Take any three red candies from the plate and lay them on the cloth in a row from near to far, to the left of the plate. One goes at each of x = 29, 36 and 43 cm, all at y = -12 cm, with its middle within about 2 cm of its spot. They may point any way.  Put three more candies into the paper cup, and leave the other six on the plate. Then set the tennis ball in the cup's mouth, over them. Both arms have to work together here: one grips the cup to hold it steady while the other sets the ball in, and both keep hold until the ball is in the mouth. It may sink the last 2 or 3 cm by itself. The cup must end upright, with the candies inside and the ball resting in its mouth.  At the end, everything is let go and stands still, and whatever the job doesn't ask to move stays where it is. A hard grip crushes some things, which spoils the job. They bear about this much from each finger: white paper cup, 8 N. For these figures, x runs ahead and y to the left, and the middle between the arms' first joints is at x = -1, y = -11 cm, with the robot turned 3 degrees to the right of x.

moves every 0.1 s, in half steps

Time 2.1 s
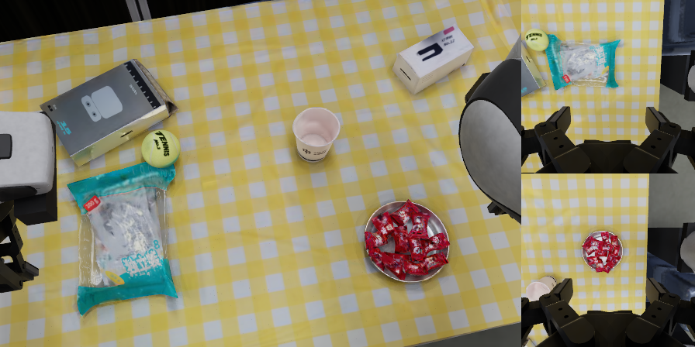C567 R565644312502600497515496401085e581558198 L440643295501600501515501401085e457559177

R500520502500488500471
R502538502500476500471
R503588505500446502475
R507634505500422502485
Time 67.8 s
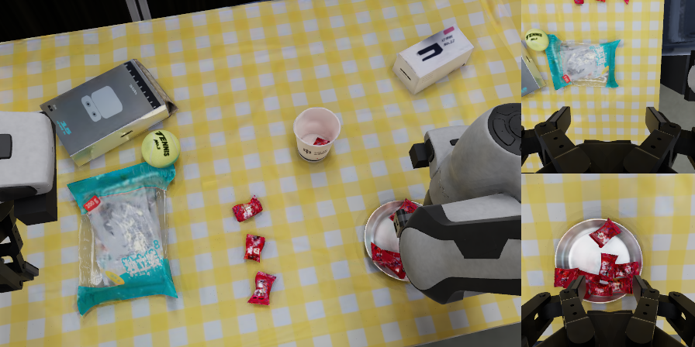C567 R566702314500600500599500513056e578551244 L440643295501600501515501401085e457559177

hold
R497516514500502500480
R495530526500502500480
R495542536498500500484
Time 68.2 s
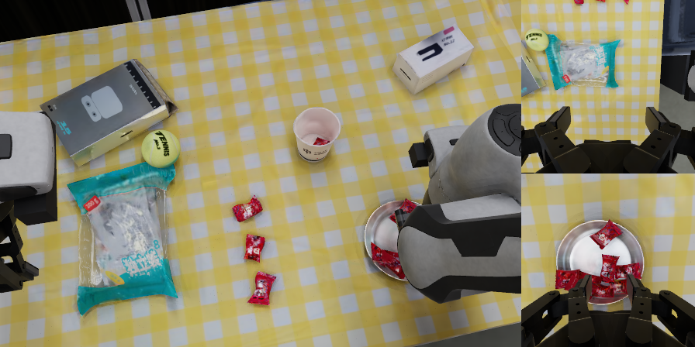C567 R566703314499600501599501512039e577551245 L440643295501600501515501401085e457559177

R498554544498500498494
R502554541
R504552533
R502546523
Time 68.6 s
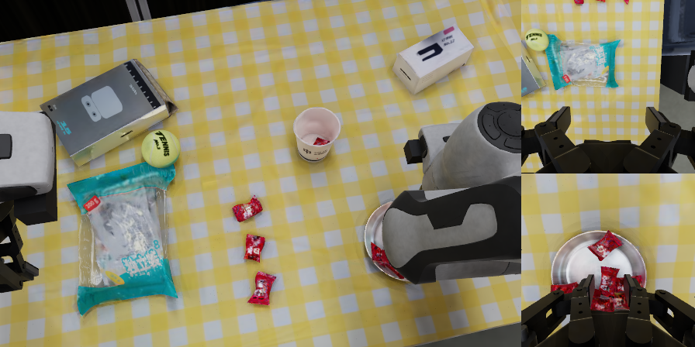C567 R566708318499600501599501511036e573553254 L440643295501600501515501401085e457559177

R499540516
R497536514
R497534514
R497532514
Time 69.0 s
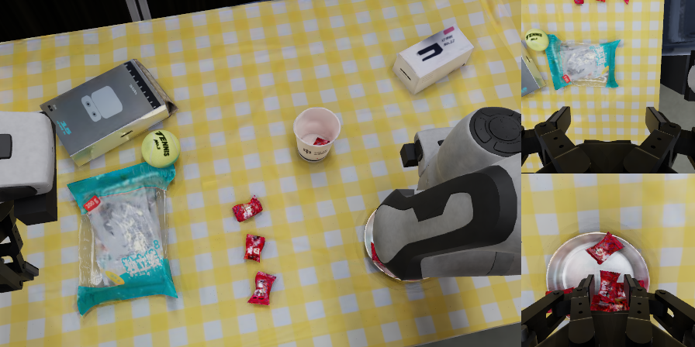C567 R565712318500600500599500512036e570555258 L440643295501600501515501401085e457559177

R499532514
R502532511
R503530507
R503526507
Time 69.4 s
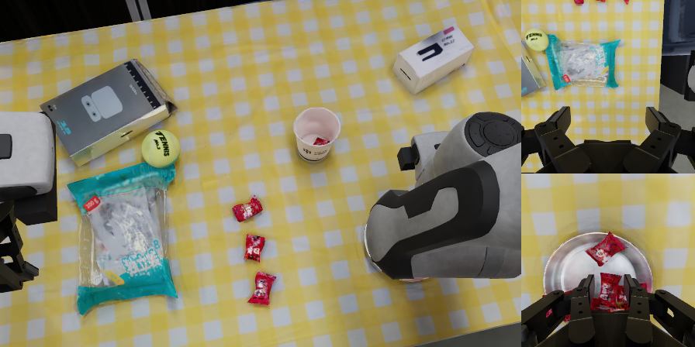C567 R565714318500600500599500512036e568556261 L440643295501600501515501401085e457559177

R502520509
R502516511
R502514511
R502514511
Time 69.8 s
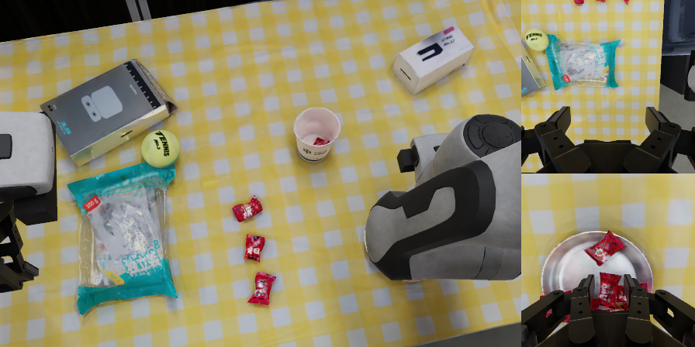C567 R565715317500600500599500512036e568556262 L440643295501600501515501401085e457559177

R502514511
R502512511
R500510508
R499506504
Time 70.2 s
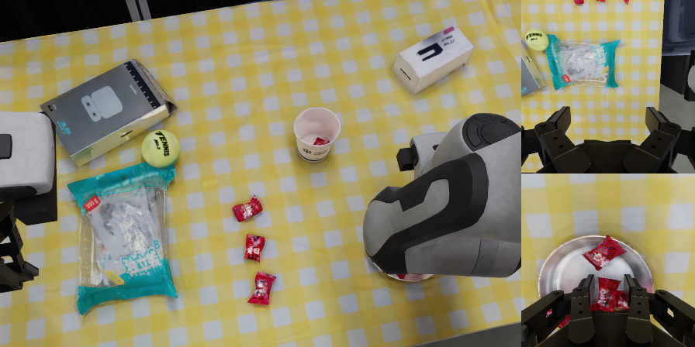C567 R566716319500600500599500512036e567557264 L440643295501600501515501401085e457559177

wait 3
R500496500
R500496500
R500496500
R500496498
R500496498
R500496498
R500496498
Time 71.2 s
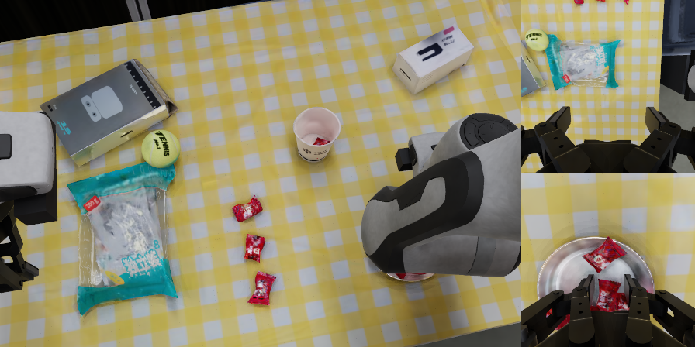C567 R566717319500600500599500512036e567558265 L440643295501600501515501401085e457559177

R500496498500500500464
R500496498500500500464
R500496498500500500468
R500498498500500500478
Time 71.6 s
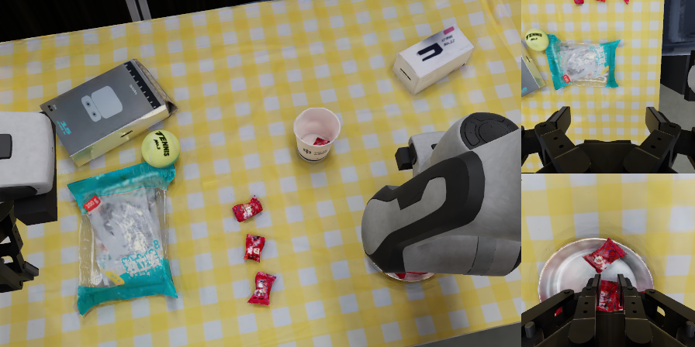C567 R565717319500600500599500512020e567558265 L440643295501600501515501401085e457559177

R501498496500500500480
R501500496498500500480
R501500496498500500480
R501500496
R501500496
hold
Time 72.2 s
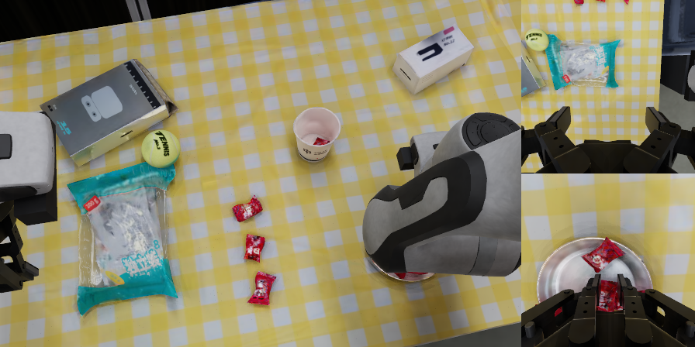C567 R566717319500600500599500512020e567557265 L440643295501600501515501401085e457559177

hold
R496480497
R498460500
R493414503500524500490
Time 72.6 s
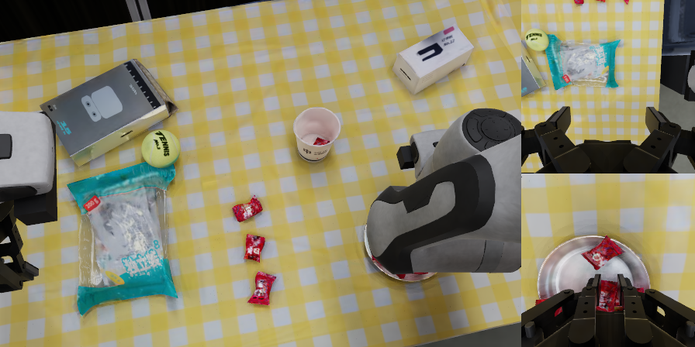C567 R566714319501600499599499513020e569556261 L440643295501600501515501401085e457559177

R489376504502550502490
R461364525504582503490
R435366545506604503490
R403390573506622503490
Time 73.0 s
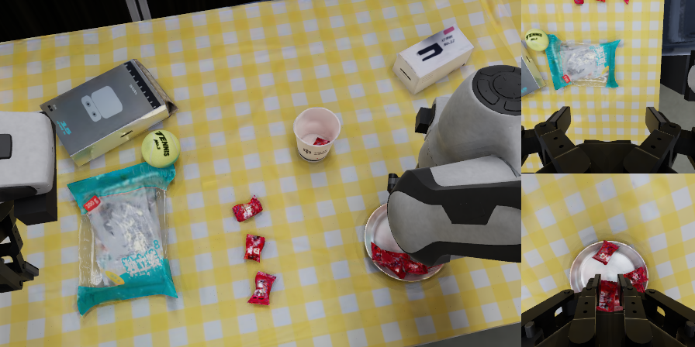C567 R562696323500600499596500473020e577551245 L440643295501600501515501401085e457559177

R384414596502630500490
R393446592500612498490
R407470582496592499490
R441496556496560499490
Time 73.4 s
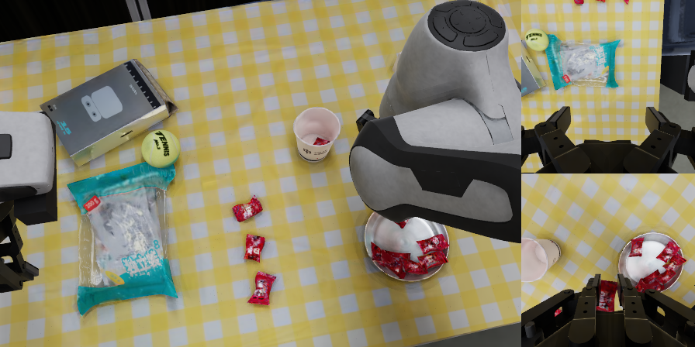C567 R548684334499600502570502428020e576551243 L440643295501600501515501401085e457559177

R467512536494536499490
R482518521496518499490
R485516513496512499490
R486512512498508500490
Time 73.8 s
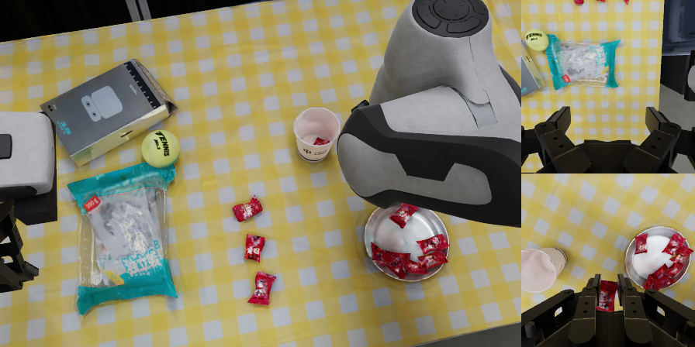C567 R546685336500600501562501422020e574551246 L440643295501600501515501401085e457559177

R483510513498506502490
R486508512
R490508510
R497506506
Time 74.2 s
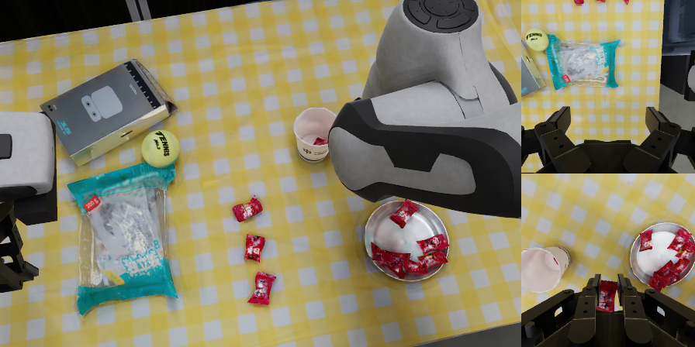C567 R544686337500600500561500421020e572552248 L440643295501600501515501401085e457559177

R502502502
R504500501
R504496499
R502496498
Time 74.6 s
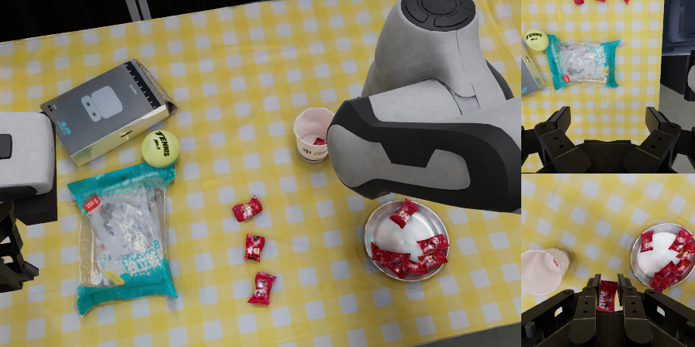C567 R544687337500600500560500420020e572552249 L440643295501600501515501401085e457559177

R500496498
R500496498
R500496498
R500496498
R500496498
R500496498
R492500511
R486504522
R463512556
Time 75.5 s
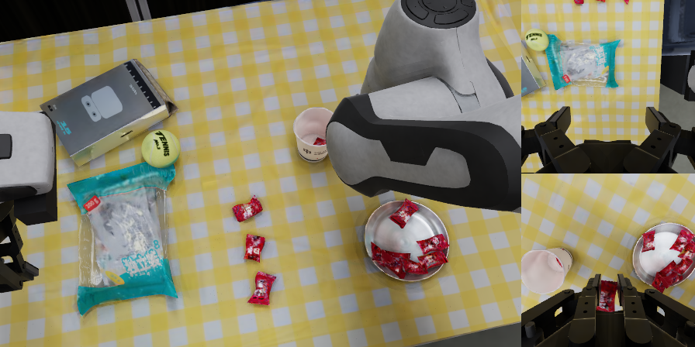C567 R543686339499600500560501420020e571552250 L440643295501600501515501401085e457559177

R444522589
R429534615
R423544628
R434548610497498495490
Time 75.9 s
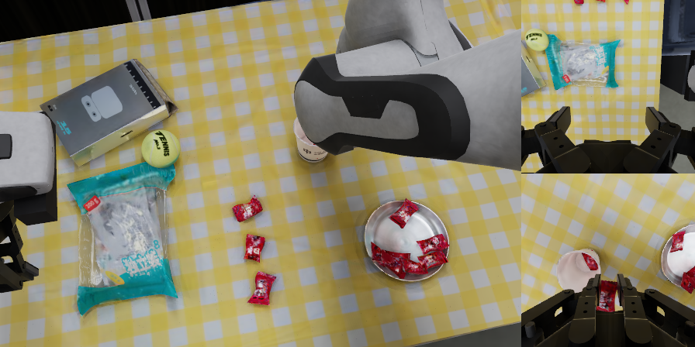C567 R534686352498600501560502420020e565556259 L440643295501600501515501401085e457559177

R448546590497498495490
R468536559
R481526535
R490516519
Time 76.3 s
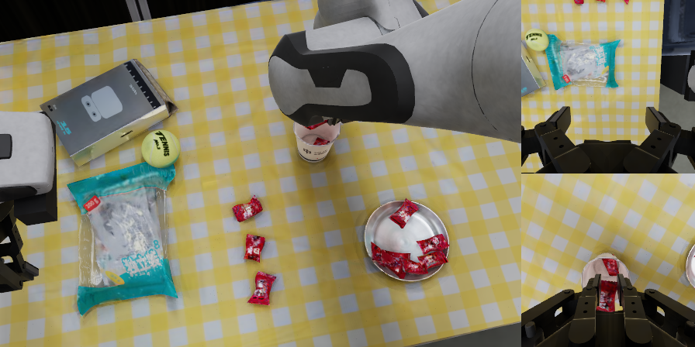C567 R530690360499600500560500420019e560560268 L440643295501600501515501401085e457559177

R494510511
R495510507
R495510507
R497510506
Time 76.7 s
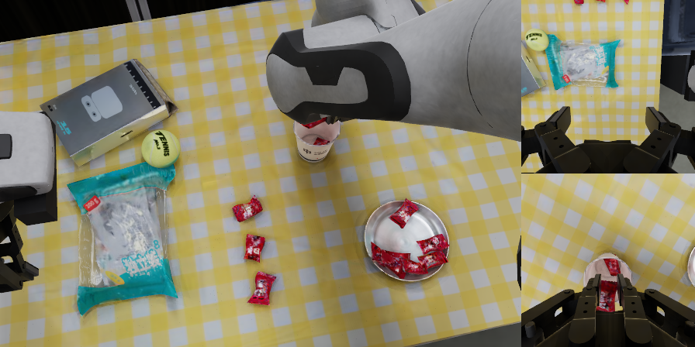C567 R529690361499600500560500420019e559561268 L440643295501600501515501401085e457559177

R499510506
R501506504
R503502505
R504498503
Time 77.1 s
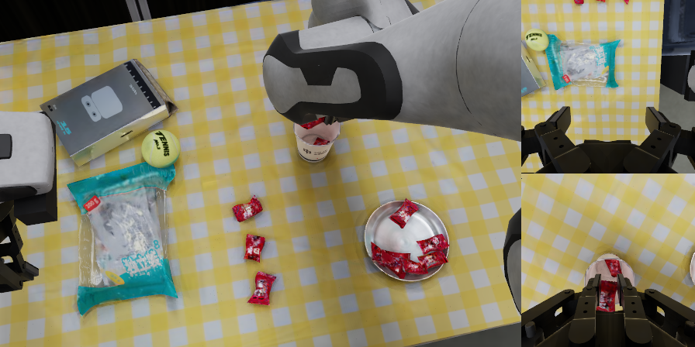C567 R529692361500600500560500420019e558561269 L440643295501600501515501401085e457559177

hold
hold
hold
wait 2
R498500498521498474490
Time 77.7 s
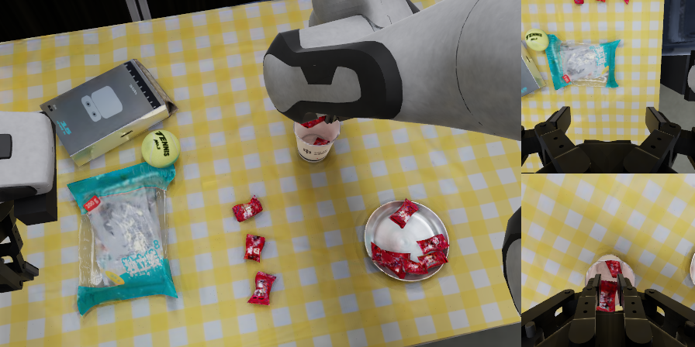C567 R529691362501600500561499420019e558561269 L440643295501600501515501401085e457559177

R498504498535500454490
R493504497538500452490
R481510490547500446490
R487514493557500437490
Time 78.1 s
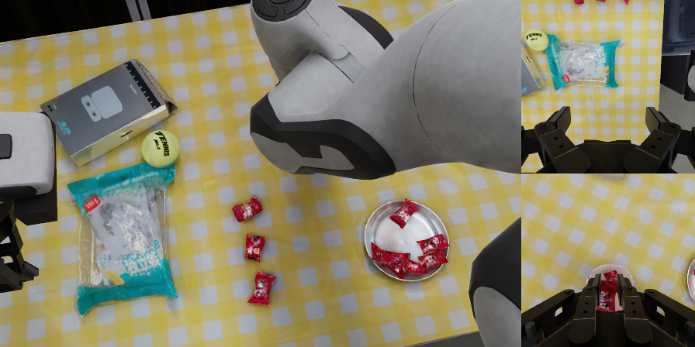C567 R529691362528594518562497421019e552562266 L440643295501600501515501401085e457559177

R496522499546502452490
R496532497530502471490
R502534502516504489490
R512530510509504496490
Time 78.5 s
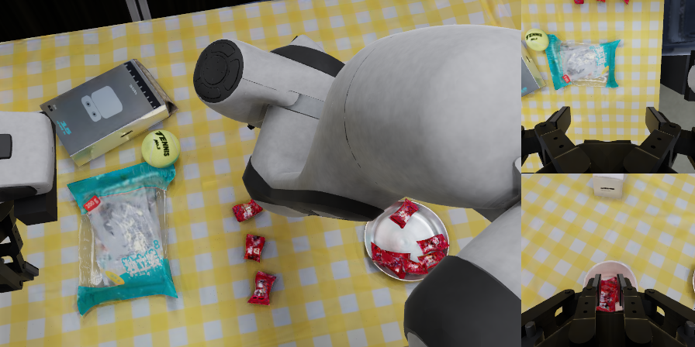C567 R527695360543585531561498421019e545564265 L440643295501600501515501401085e457559177

R512526514507502497490
R504524513506500499490
R497526507508500501490
R496526501507498503490
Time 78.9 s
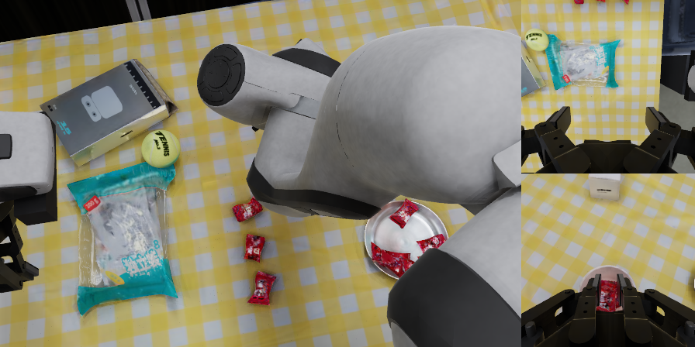C567 R529697361545584531560497420019e543565266 L440643295501600501515501401085e457559177

R496522501506498503490
R496516501506498503490
R496512501506500503490
R496510501506500503490
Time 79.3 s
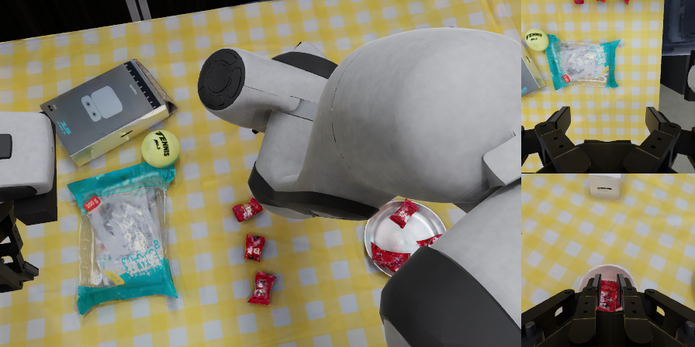C567 R529698361545584531560497420019e543566266 L440643295501600501515501401085e457559177

R496510501506500503514
R496510501506498503500
R496510499
R498508498502500502496
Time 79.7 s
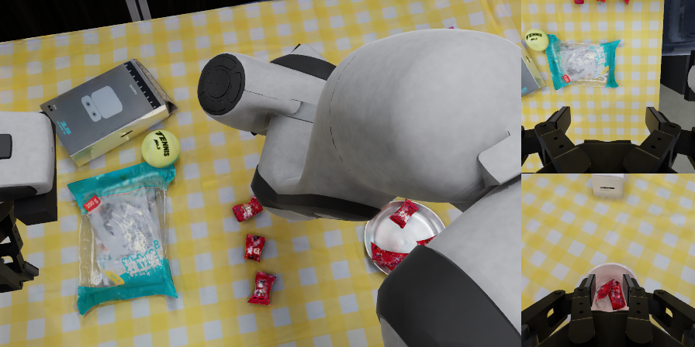C567 R528699361544584533561500421032e542566266 L440643295501600501515501401085e457559177

R501506496500500502490
R500502498500500500493
hold
hold
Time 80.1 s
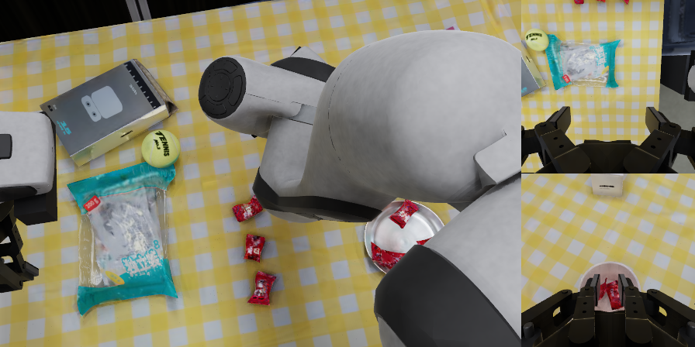C567 R528699361544584533561500421023e542566266 L440643295501600501515501401085e457559177

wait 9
R500478498
R500458498
R505430495
R512406488
R539426456485494513533
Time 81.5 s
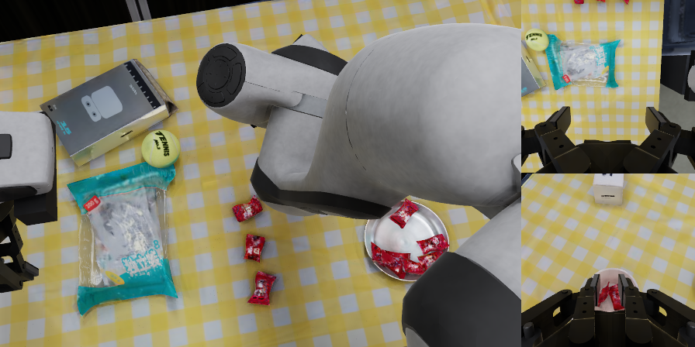C567 R529692362543584534560501420025e547563264 L440643295501600501515501401085e457559177

R563456424470486527533
R592492389455480544529
R579504403462484542520
R578508401461482545511
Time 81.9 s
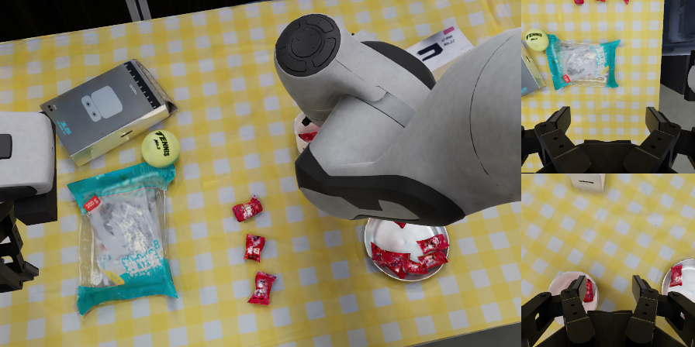C567 R540691351527594520565497424055e560556259 L440643295501600501515501401085e457559177

R552506418471484537500
R556514407468482541500
R568522397465480544500
R577536396475484534500
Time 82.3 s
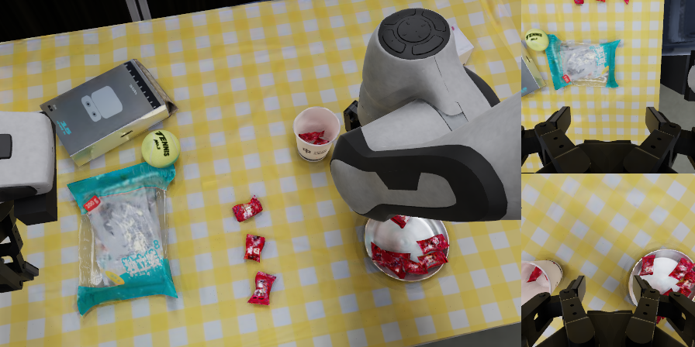C567 R551694339508600504571497429056e568554254 L440643295501600501515501401085e457559177

R579546403487488524500
R560548418495492513500
R540546430498494510500
R518528457499496506500
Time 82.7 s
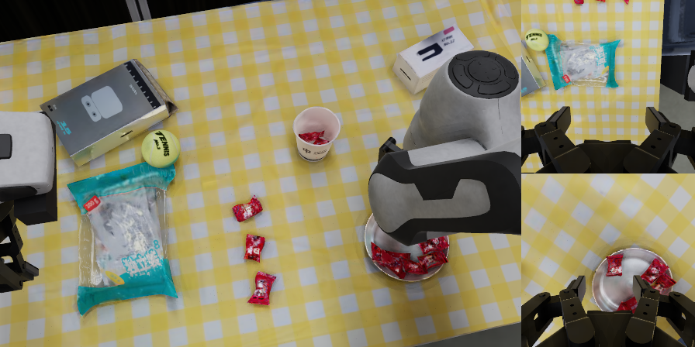C567 R561702327502600500573498431056e572553253 L440643295501600501515501401085e457559177

R506514479
R501504494
R500500500
hold
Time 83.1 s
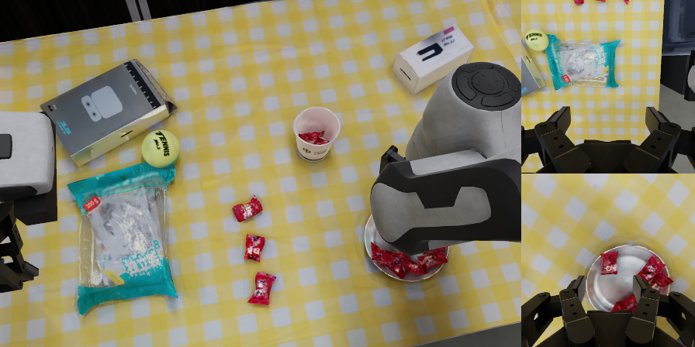C567 R561703326502600500573499432056e572553253 L440643295501600501515501401085e457559177

R504508501501498504460
R505516505499498504460
R507528507500498502460
R510538510500500500460
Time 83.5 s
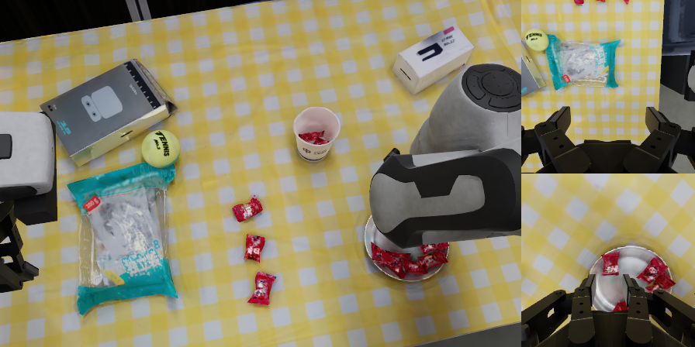C567 R562704326499600500573501432028e571553254 L440643295501600501515501401085e457559177

R508546512498498498468
R506552513499498496478
R502546513499498496487
R501538515
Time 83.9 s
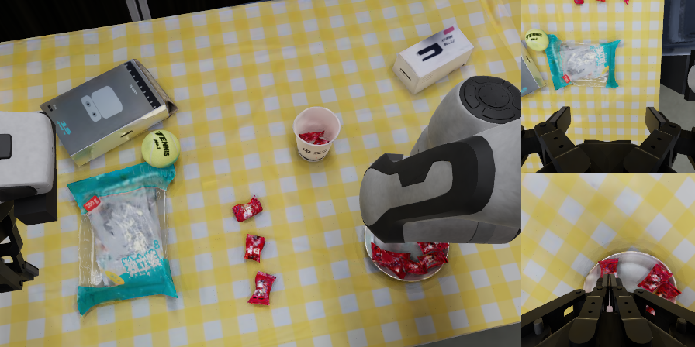C567 R563709326499600501573501432002e567555260 L440643295501600501515501401085e457559177

R500530512
R500524510
R499518508
R499516504
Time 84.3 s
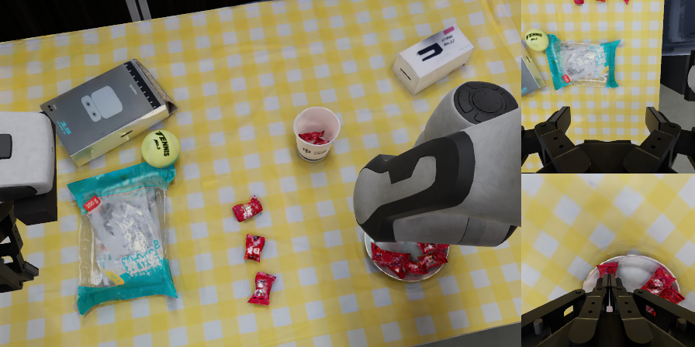C567 R563712326500600500573500432002e564557263 L440643295501600501515501401085e457559177

R499514506
R497510506
R497508506
R497508507
R497508507
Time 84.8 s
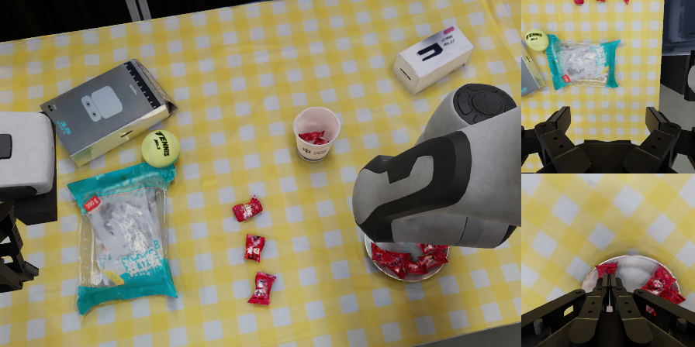C567 R563713326500600500573500432002e564557263 L440643295501600501515501401085e457559177

R497508507
R499506508
R499504506
R499502504
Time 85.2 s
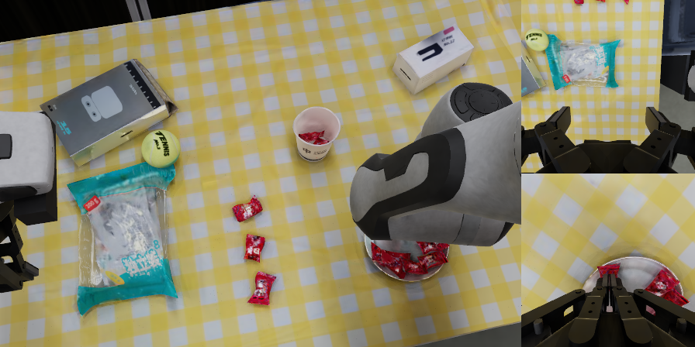C567 R563713327500600500574500432002e563558264 L440643295501600501515501401085e457559177

hold
hold
R501500492
R503502486
R504502478
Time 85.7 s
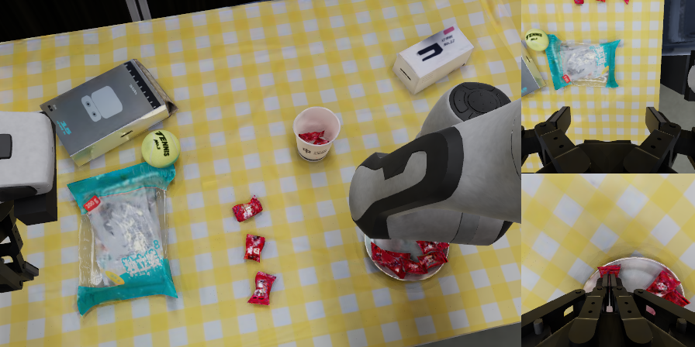C567 R563714327500600500574500432002e563558265 L440643295501600501515501401085e457559177

R506502471
R506502467
R507500465
R504498470
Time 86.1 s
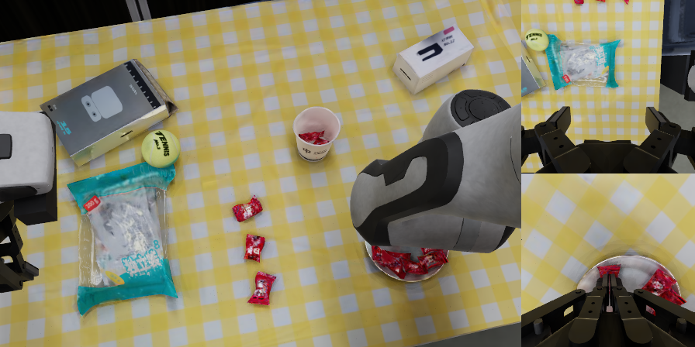C567 R564715325501600500574500432002e563558265 L440643295501600501515501401085e457559177

R501496474
R501496474
R501496474
R501486474
R501478474
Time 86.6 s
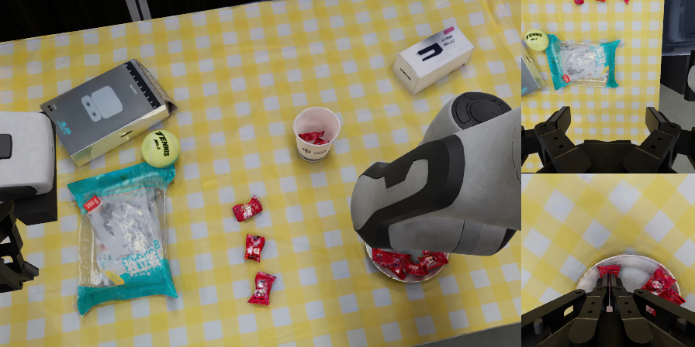C567 R564714324501600500574500432002e564558264 L440643295501600501515501401085e457559177

R503464472
R505452472
R502444468500502502540
R501438462497504504540
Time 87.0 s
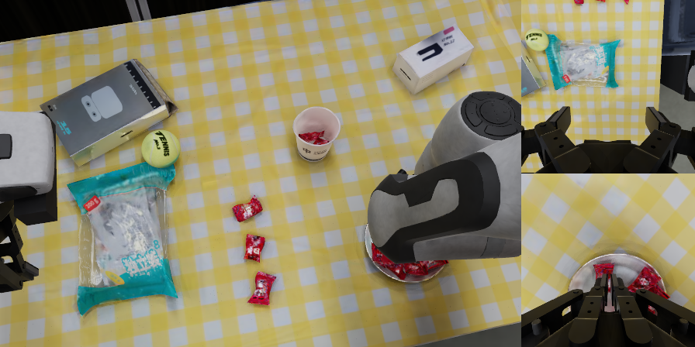C567 R566710323502600501575499434010e568555259 L440643295501600501515501401085e457559177

R498442459497504506540
R498446459499504506540
R494462466499504504532
R495474473499504504523
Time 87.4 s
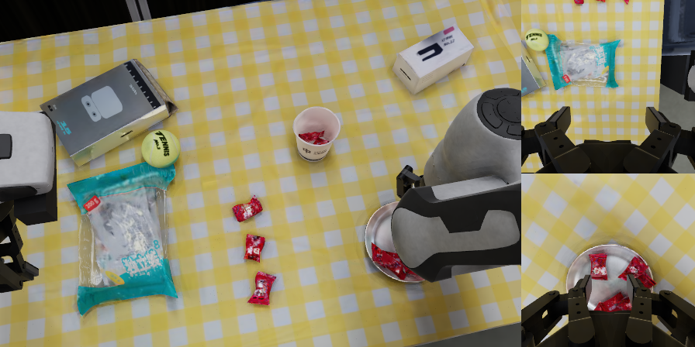C567 R566704320501600501575500434047e576552250 L440643295501600501515501401085e457559177

R498484479498504502514
R499490484498504502505
R503492486
R503494486
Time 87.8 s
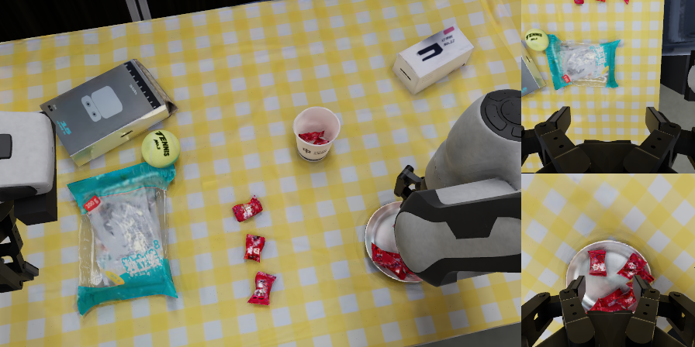C567 R566703318500600501574500433056e577552248 L440643295501600501515501401085e457559177

R500492488
R498494491
R495496495
R494498499
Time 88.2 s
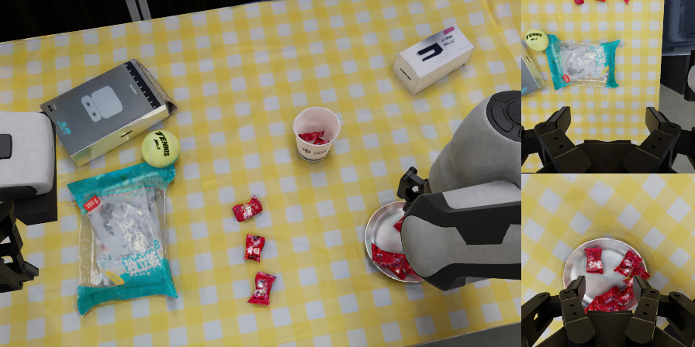C567 R567702317500600500573501432056e579551247 L440643295501600501515501401085e457559177

R496500501
hold
hold
hold
